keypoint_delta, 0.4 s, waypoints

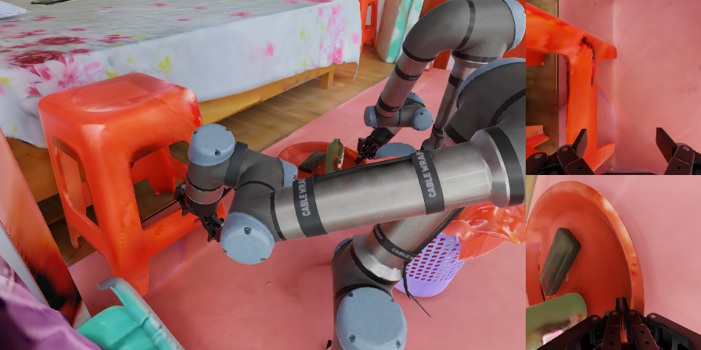R 388 724 1180, -58 81 -9, 80 58 12, 5. L -153 558 608, -22 92 33, 72 38 -58, 87. Camera 761, 0 56 83, 100 0 0

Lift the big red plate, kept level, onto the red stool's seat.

R499480501504502501496497500 L500500500497498503503502497
